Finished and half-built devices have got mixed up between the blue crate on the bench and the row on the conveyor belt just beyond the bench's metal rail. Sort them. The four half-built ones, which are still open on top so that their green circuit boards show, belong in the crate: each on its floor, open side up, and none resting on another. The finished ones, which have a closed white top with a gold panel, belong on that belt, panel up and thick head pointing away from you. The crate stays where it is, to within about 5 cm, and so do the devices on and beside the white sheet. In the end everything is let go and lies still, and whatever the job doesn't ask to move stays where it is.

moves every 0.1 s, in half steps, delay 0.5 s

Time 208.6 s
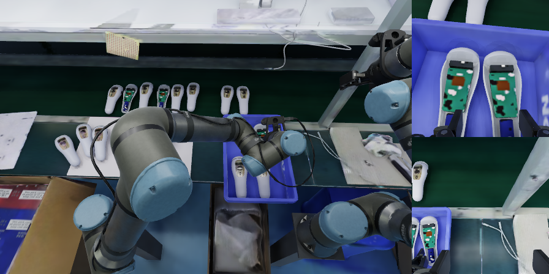C556 R620638387501590544600501497087 L559711384495581558600500509064

L418528352496510530500
L356540271494518548500
L387526332498514534500
L414514394499510524500
L468504464501504510500
L472504469500504508500
hold
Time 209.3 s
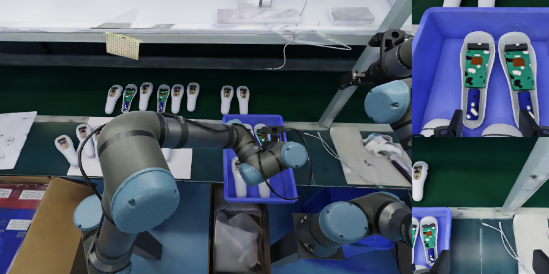C556 R620638387501590544600501497087 L547716362485581557599516504064

hold
hold
hold
L500510500
L500522500
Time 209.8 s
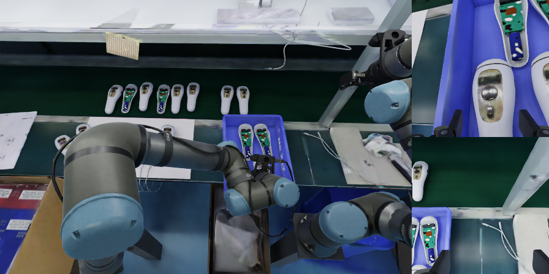C556 R620638387501590544600501497087 L536717349479579558597526499064

L500532500
L498534498
L498532498
L496532500
L496532500
L494532500
L494532500
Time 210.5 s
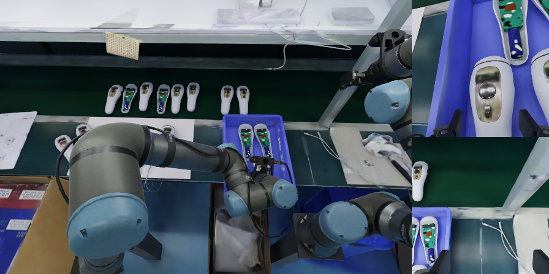C556 R620638387501590544600501497087 L536721349479579558597526499064

L492532500
L492528500
L492524500
L496516500
L496510502
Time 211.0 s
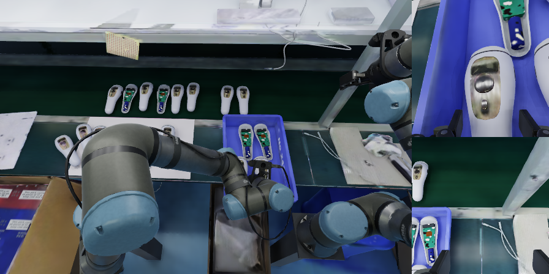C556 R620638387501590544600501497087 L535728349479579558597526499064

L498504502500500500460
L498502502500500500460
L500496500500500500460
L500490500500500500460
L500462500500500500460
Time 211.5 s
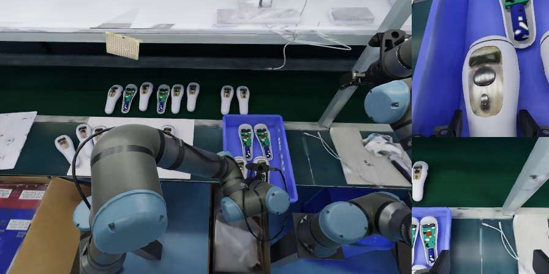C556 R620638387501590544600501497087 L534733349479579558597526499064

L502436502500500500460
L499406514
L495394528
L485396557
L480406577500502498490
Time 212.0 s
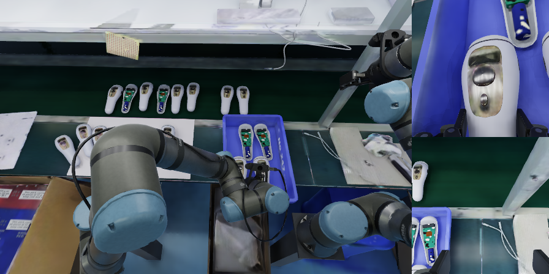C556 R620638387501590544600501497087 L534731349479579558596526499054

L475418593
L475420595
L475422595
L473424598
L473426598
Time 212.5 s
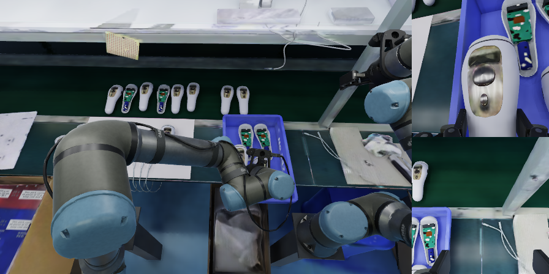C556 R620638387501590544600501497087 L531711357479579558596527499054

L471428600
L483452563
L494476530
hold
hold
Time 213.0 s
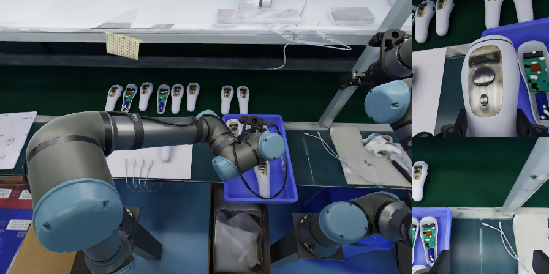C556 R620638387501590544600501497087 L525694379480579558596526498054

hold
L503504522
L504524578498502500490
L496554656496502498490
L478582727
L448600769
L416608781500502500490
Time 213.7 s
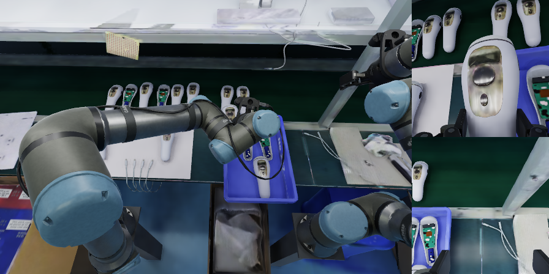C556 R620638387501590544600501497087 L523688387480579558597526498054

L435574680
L424568656502504502490
L423560634
L413562639
L459530560
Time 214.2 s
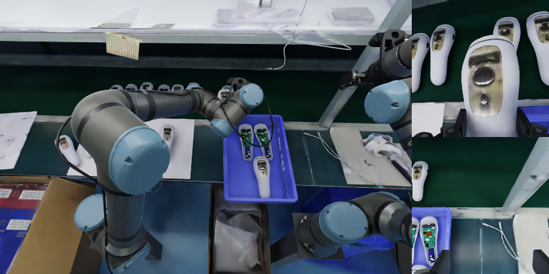C556 R620638387501590544600501497087 L516705435481580557597525497054

L491508514
hold
hold
hold
hold
